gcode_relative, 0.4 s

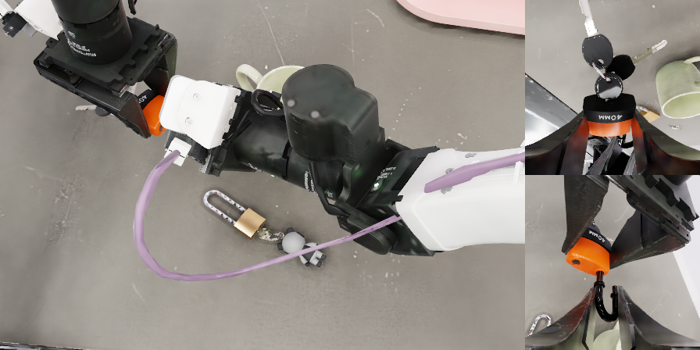R 260 94 165, 43 88 -20, 79 -26 55, 22. L 261 147 160, -1 -1 -100, 91 -42 -1, 43. Camera -114 -10 728, 48 5 -88, 8 -100 -1

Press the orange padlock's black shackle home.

T1 G91 G1 X-3.8 Y-1.9 Z-0.3 A17.3 B39.7 C-3.2 S21.0
T2 G91 G1 X0.1 Y0.0 Z0.1 A0.0 B0.0 C0.0 S0.0
